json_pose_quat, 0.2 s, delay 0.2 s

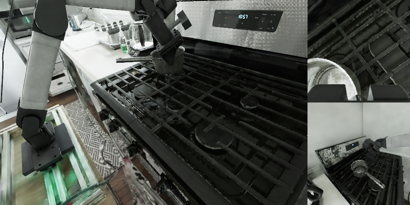R 523 -29 99, 51 -17 -85, -56 -81 -17, 6. Camera 126 -495 365, 42 68 -60, 79 -60 -13
{"arm": {"position": [0.523, -0.029, 0.099], "rotation": [0.000, -0.910, 0.307, -0.278], "gripper": 0.006}}

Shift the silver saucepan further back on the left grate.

{"arm": {"position": [0.516, -0.029, 0.089], "rotation": [-0.013, -0.912, 0.307, -0.271], "gripper": 0.000}}
